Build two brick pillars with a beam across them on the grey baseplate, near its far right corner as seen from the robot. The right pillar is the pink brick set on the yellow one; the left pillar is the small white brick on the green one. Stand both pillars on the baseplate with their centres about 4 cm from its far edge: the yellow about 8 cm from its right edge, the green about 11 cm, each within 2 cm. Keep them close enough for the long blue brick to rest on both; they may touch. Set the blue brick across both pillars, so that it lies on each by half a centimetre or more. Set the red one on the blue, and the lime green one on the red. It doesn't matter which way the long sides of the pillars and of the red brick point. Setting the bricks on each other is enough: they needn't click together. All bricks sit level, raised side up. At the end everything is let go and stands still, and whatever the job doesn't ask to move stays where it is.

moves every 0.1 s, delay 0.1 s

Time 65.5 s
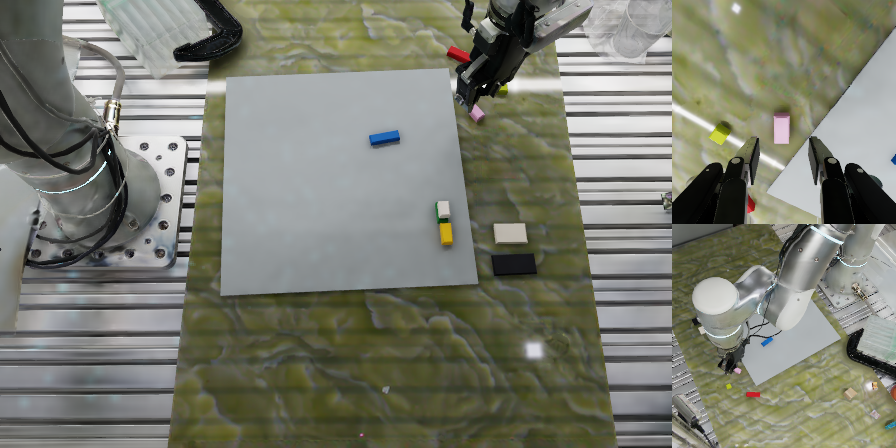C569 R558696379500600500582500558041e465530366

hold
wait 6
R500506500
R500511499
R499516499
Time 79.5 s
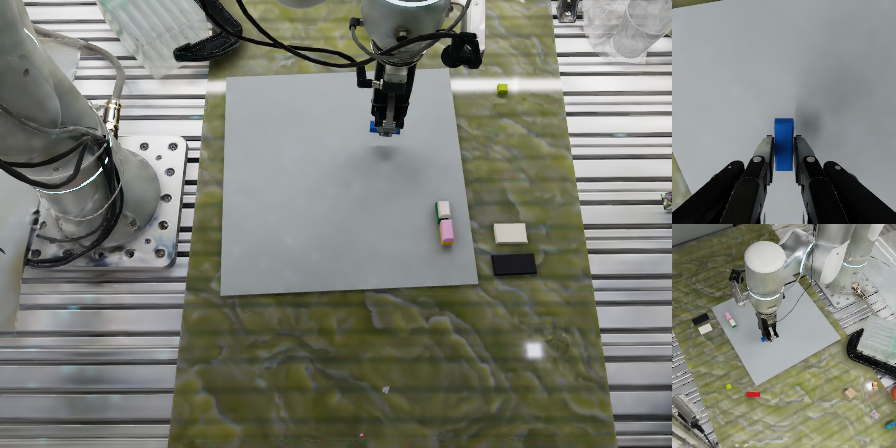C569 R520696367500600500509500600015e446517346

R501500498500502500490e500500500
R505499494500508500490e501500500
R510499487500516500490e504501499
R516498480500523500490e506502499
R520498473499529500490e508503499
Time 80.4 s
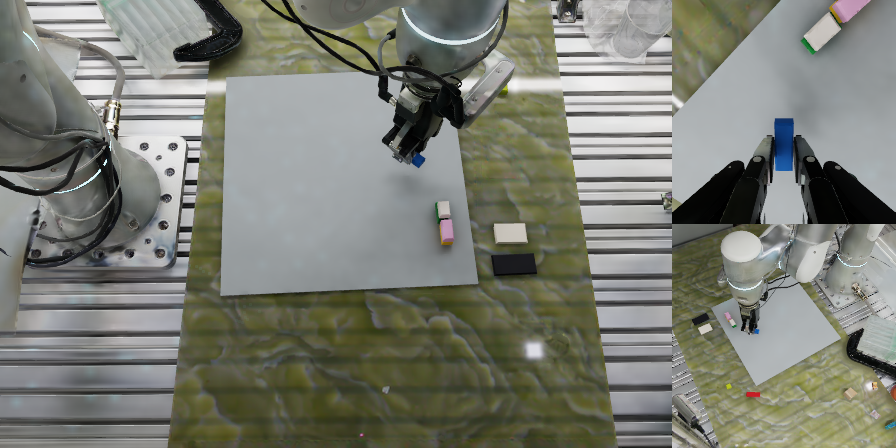C569 R530695353499600500569500572015e450518345

R523496460499536499490e510504497
R519496462500534500490e509504497
R517496464500530500490e509504496
R516496469500525499490e507503497
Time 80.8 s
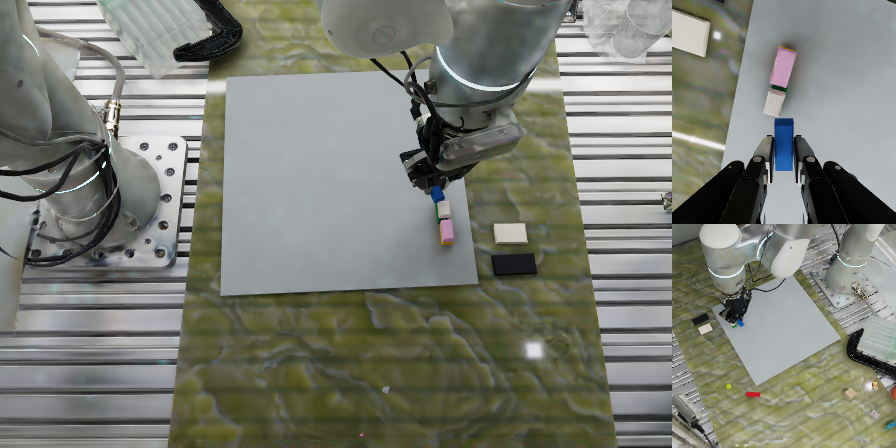C569 R538693338499600500596500528015e453519344

R511497477500519499490e505502498
R506499485499511500490e504502499
R502500493500504500490e502501499
R500500498
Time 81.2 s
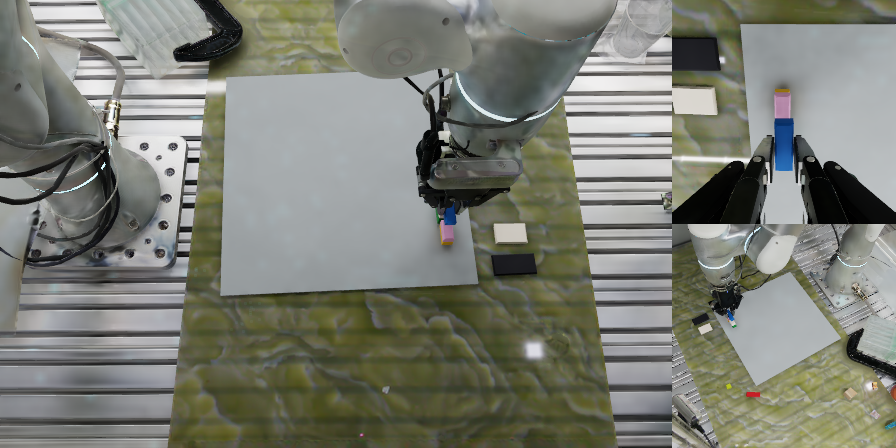C569 R542692331500600500600500505015e455520343

hold
hold
hold
R500506499
R500510499
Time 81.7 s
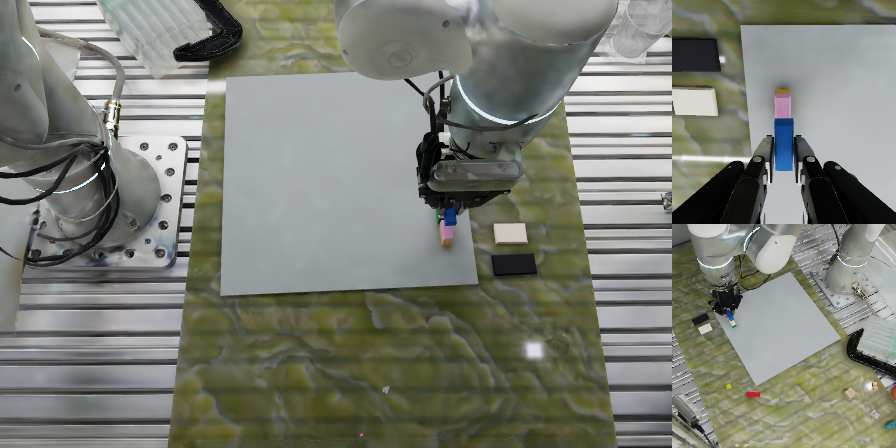C569 R542692330500600500600500505015e455520343

R499512499
R498511500
R499509501
R499507501
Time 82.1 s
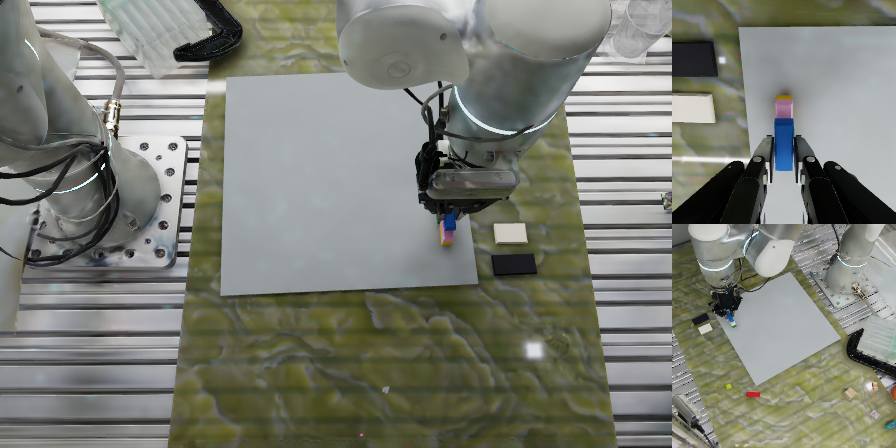C569 R542696330501600500600499504015e458522344

R499505501
R500503501
R500502501500499500514
R500501501500499500512
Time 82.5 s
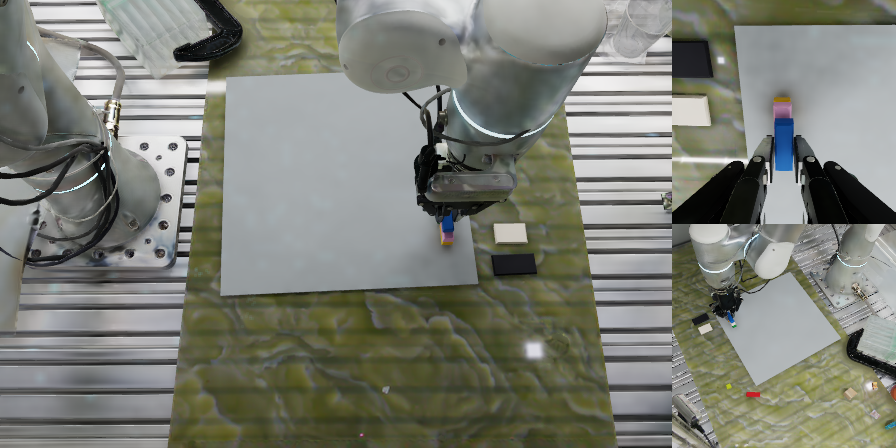C569 R542697330500600500600500505015e459522344

R500501501500500500512
hold
hold
hold
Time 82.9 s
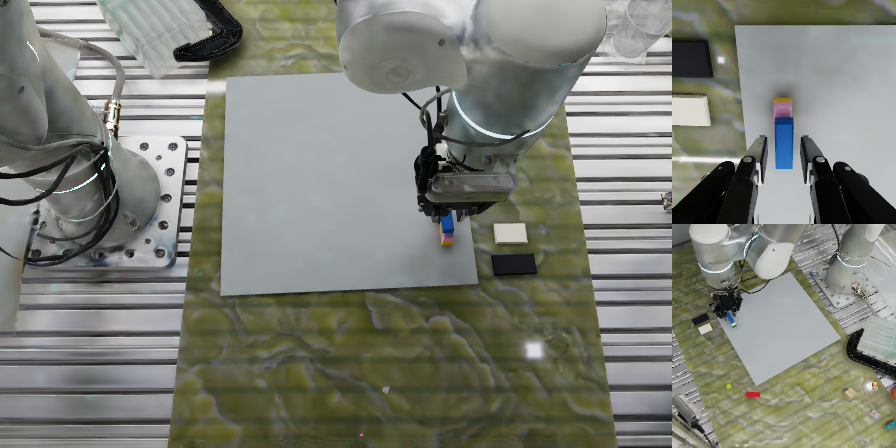C569 R542697330500600500600500505027e460522344

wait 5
R500497500500500500512
R500494500500500500512
R500490500500500500511
R501487500
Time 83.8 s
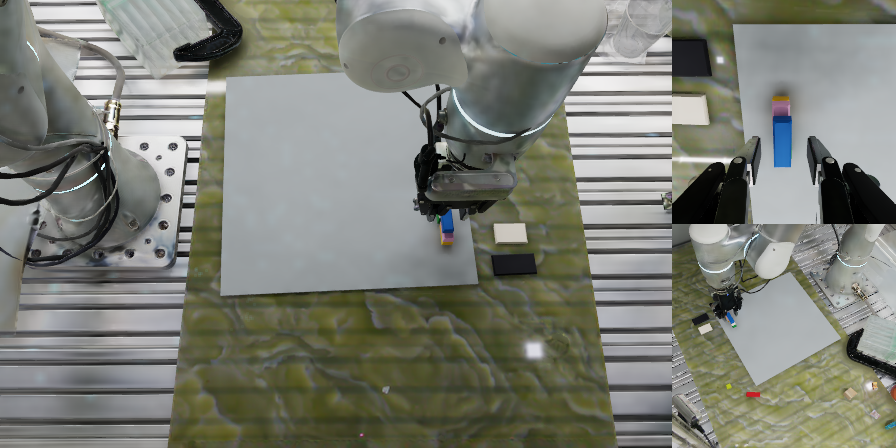C569 R542697330500600500600500505039e459522344

R502486500500492500500
R502486500500483500500
R503485500500481499500
R502485500500482499500
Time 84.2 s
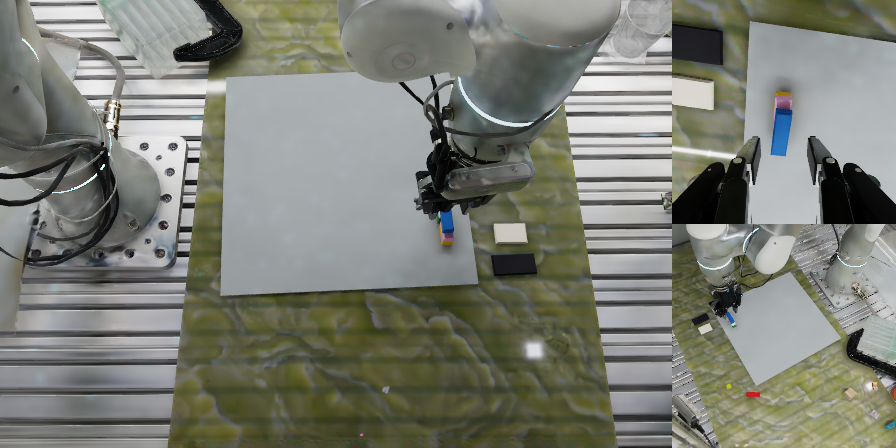C569 R542692330499600500598501522039e455520342

R501491500500490499500
R501496500
hold
hold
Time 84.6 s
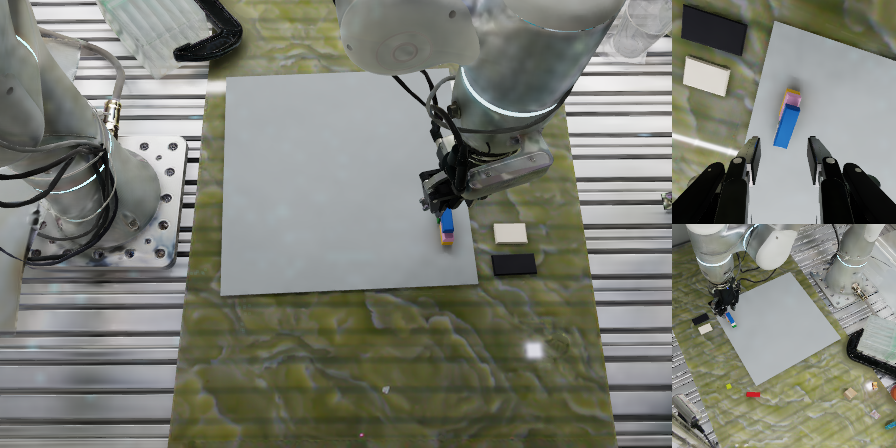C569 R543689330501600500594500533039e454519342

hold
R509501519500493500500e506503505
R530505572499478500500e521511521
R547512640499462500500e536522542
R534509614501471500500e527518534
R521513635502469500500e526522541
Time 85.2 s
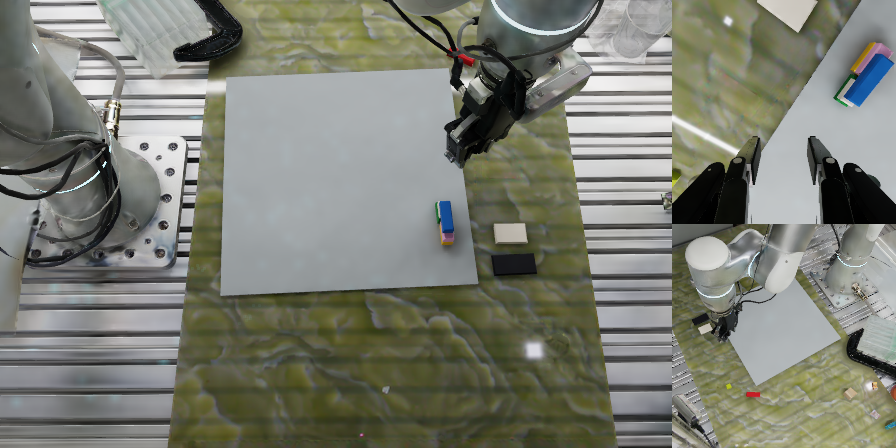C569 R552691359500600498579501561039e460523349

R510516643501466500500e525526548
R503512613501476500500e517519536
R493508578502485501500e509513524
R499504528501494500500e504506511
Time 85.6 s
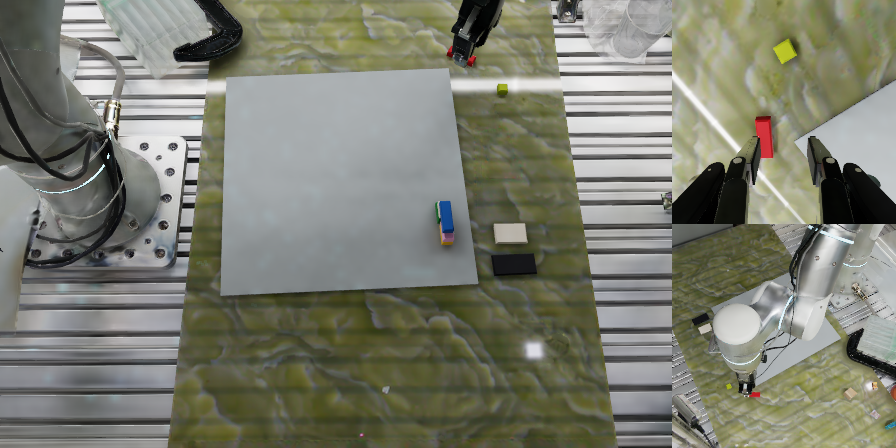C569 R555696403500600500552500585039e467530363

R503502512
R501501503
hold
hold
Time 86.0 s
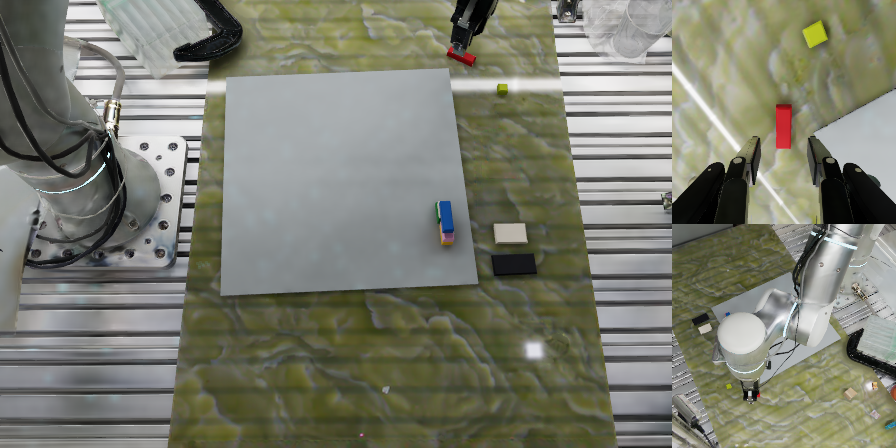C569 R554696407500600500549500587039e468532365

R501506500
R501512501
R499516500
R498512499
R499510499
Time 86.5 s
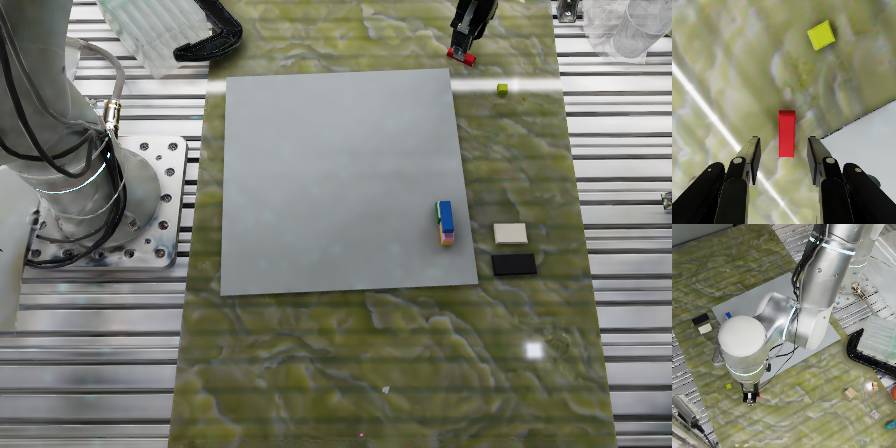C569 R555699408501600501549499587039e469533366

R500511499
R499509499
R498507499499500501494
R499505500499500500494
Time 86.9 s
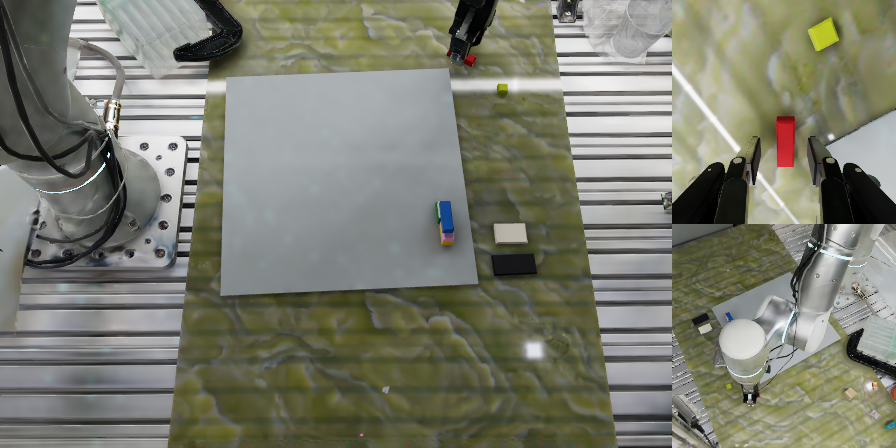C569 R555703407501600501550499587039e471535368

R500504500500500500488
R500503500500500500494
R499502500500500500490
R499501500500500500495
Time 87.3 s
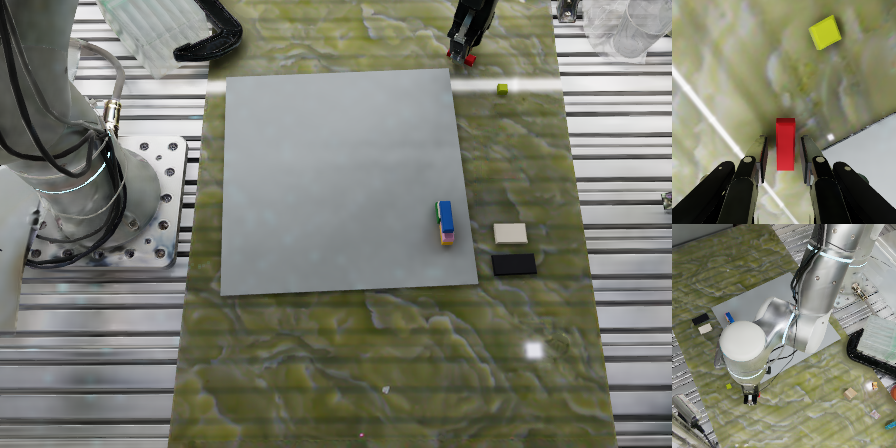C569 R555704408500600500550500587027e472536368

R499501499500500500474
R499501499500500500478
R500500500500500500479
R500500500500500500486
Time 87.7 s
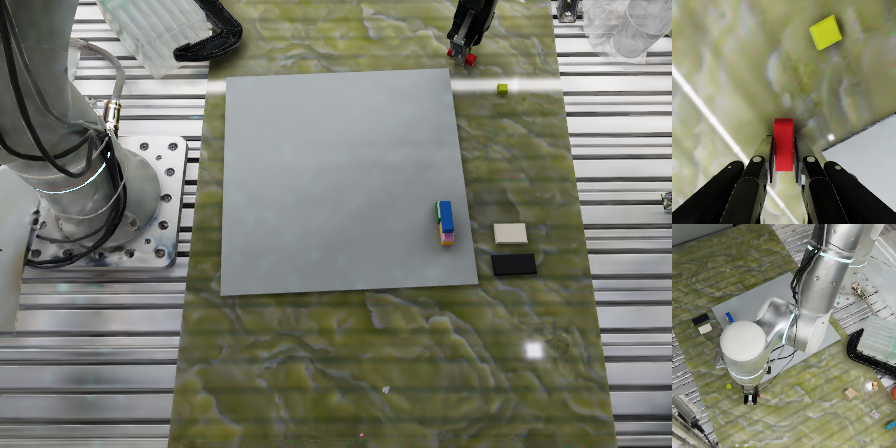C569 R555704408501600500550499587015e472536368

R500497500500500500486
R500495500500500500486
R500491500
R501487501
R501485501500508500490
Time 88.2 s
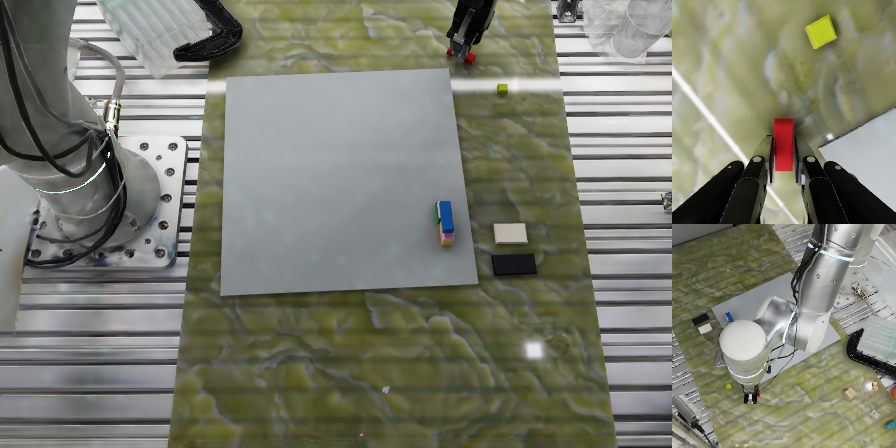C569 R555703407500600500550500587015e471535368

R502485501500516500490
R503485502500518499490
R505485502500519499490
R503490502500510499490
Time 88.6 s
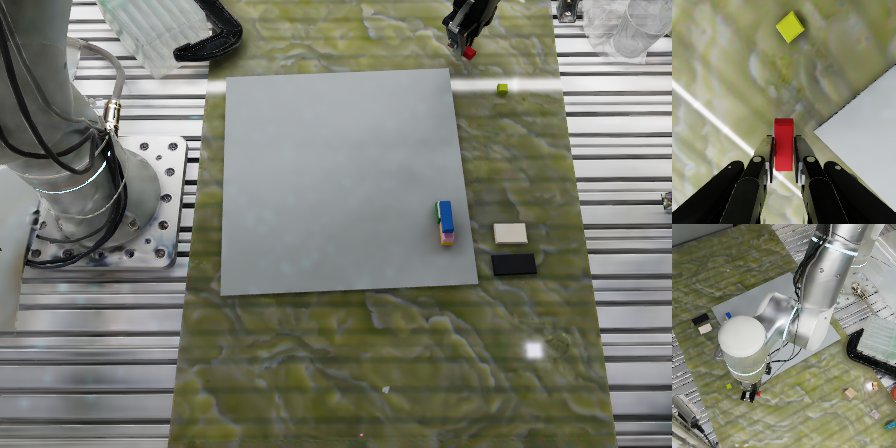C569 R554698407499600499569501573015e468533368

R504494501
R502497501
R501498500
R501499501
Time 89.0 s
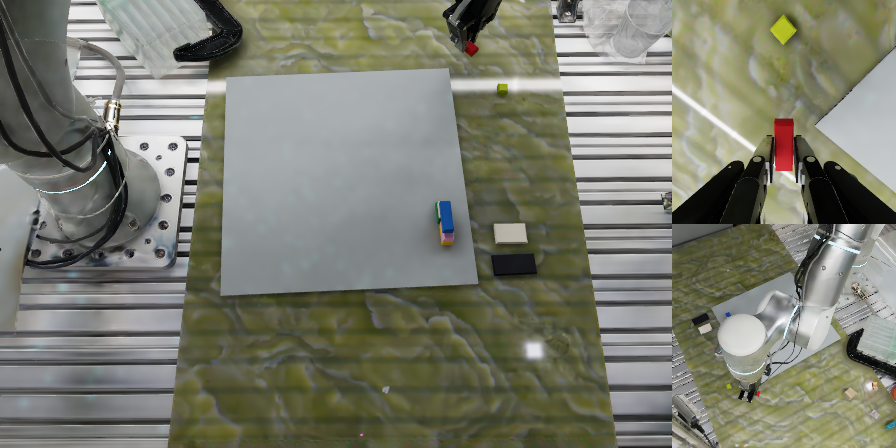C569 R555696407500600500572500569015e466531367

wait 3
R503497475500506500490e498495490
R505490414500521500490e492485468
R495484343500538500490e481473444
R494489375499529500490e484480458
R473490367499531501490e476480456
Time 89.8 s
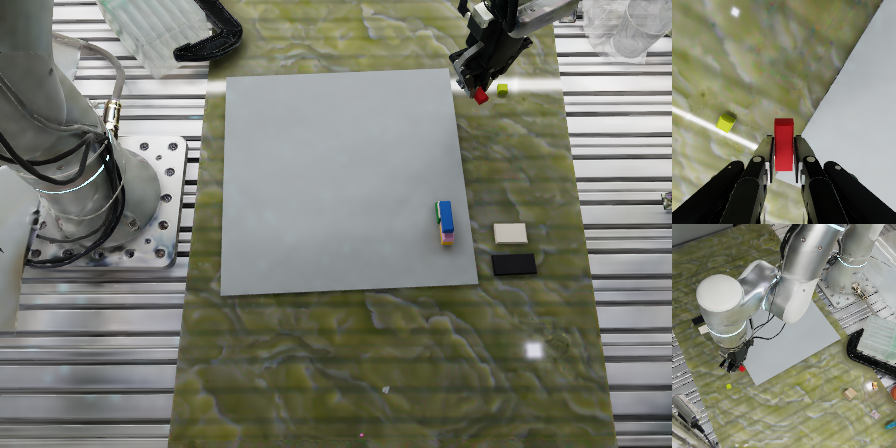C569 R556693382501600501587499549015e464527358

R454491373500535501490e468479455
R463493404500525501490e475485468
R470498439500515501490e483491481
R485500479500506500490e492496492
